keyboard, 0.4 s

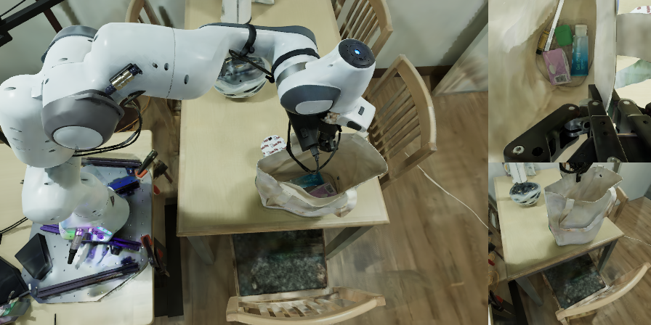R 197 759 442, -1 100 5, -30 -5 95, 11. Camera 1111, 0 89 45, 100 0 0

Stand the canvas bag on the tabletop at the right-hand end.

> x11
